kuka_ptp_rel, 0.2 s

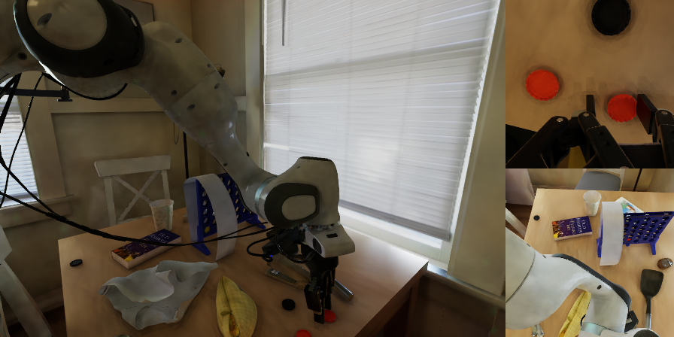R joints -13 52 -12 -91 5 145 55, 630 -288 20, -1 -11 -99, 98 20 -4, 45. Camera 181 -517 461, 69 69 -23, 70 -71 -1

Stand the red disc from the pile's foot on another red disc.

PTP_REL {A1 -0.01, A2 0.11, A3 -0.02, A4 0.21, A5 -0.07, A6 -0.25, A7 0.00}
GRIP(44.8)
